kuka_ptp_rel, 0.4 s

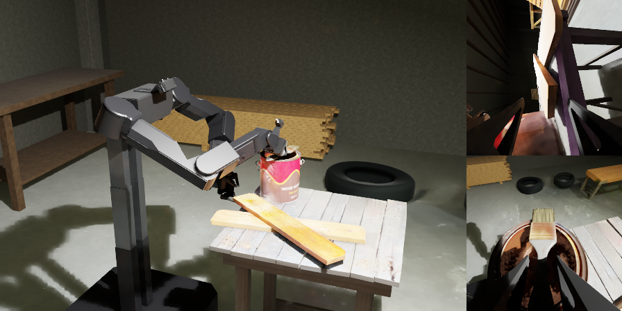R joints -61 -7 65 -68 -54 10 50, 592 254 212, 22 77 -60, 96 -28 -1, 44. L joints 29 -54 -93 106 -48 24 -32, 439 133 47, 79 -58 -20, -17 10 -98, 71. Torso joints 60. Base. Camera 1117 -1586 888, -35 87 -34, 93 37 0

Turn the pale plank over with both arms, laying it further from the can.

R: PTP_REL {A1 -0.98, A2 4.46, A3 0.17, A4 -5.62, A5 -1.86, A6 -2.02, A7 3.39}
R: GRIP(44.8)
L: PTP_REL {A1 1.25, A2 2.59, A3 0.63, A4 -1.47, A5 0.73, A6 -1.54, A7 0.01}
L: GRIP(72.1)
